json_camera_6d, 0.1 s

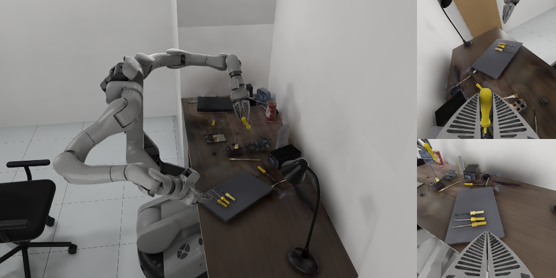R -1 254 1572, 60 31 74, 59 45 -67, 0. L 189 -105 1969, 16 95 -26, -92 23 31, 24. Camera 1239, 0 -83 -56
{"right": {"position": [-0.001, 0.254, 1.572], "rotation": [0.539, -0.837, -0.093, 0.590, 0.454, -0.668], "gripper": 0.000}, "left": {"position": [0.189, -0.105, 1.969], "rotation": [-0.354, -0.189, -0.916, -0.922, 0.233, 0.309], "gripper": 0.024}}

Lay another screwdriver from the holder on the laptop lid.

{"right": {"position": [-0.001, 0.254, 1.572], "rotation": [0.540, -0.837, -0.093, 0.590, 0.455, -0.667], "gripper": 0.000}, "left": {"position": [0.193, -0.084, 1.957], "rotation": [-0.424, -0.150, -0.893, -0.895, 0.221, 0.388], "gripper": 0.000}}
